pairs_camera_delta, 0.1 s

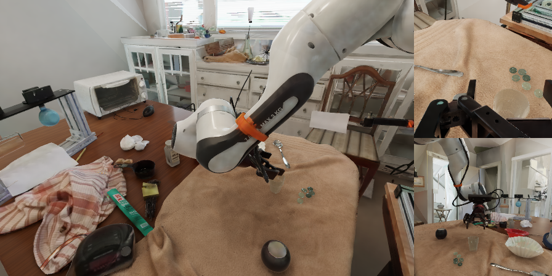R 220 83 642, 88 26 39, 21 53 -82, 80. Camera 529, -3 -85 -52

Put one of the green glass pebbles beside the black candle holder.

position x=+21 y=-34 z=-27 rotation rx=-5.7 ry=-7.0 rz=+2.1 grip=-4
